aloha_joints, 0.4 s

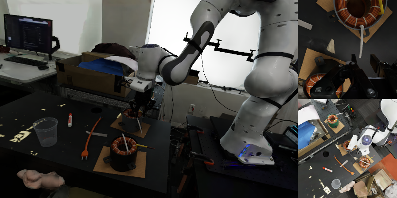R joints -53 20 44 -140 -36 151 -99, 477 -48 166, 1 -6 -100, -87 -49 2, 34. Camera 406 577 572, 6 -90 -44, -98 -14 16
[-0.922, 0.354, 0.773, -2.438, -0.625, 2.629, -1.726, 0.39]

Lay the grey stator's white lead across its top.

[-0.932, 0.308, 0.774, -2.491, -0.622, 2.681, -1.720, 0.39]
